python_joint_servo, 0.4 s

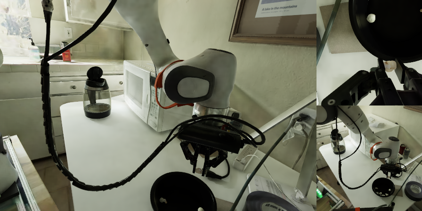R joints -39 24 -2 -120 -1 147 -60, 440 -395 93, 0 -4 -100, -34 94 -4, 23. Camera 46 -537 444, 71 60 -36, 67 -74 9
arm.servo_j([-0.685, 0.424, -0.037, -2.092, -0.023, 2.562, -1.054])
arm.gripper.move(0.023)

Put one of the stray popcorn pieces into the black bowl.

arm.servo_j([-0.674, 0.344, -0.110, -2.300, -0.038, 2.728, -0.917])
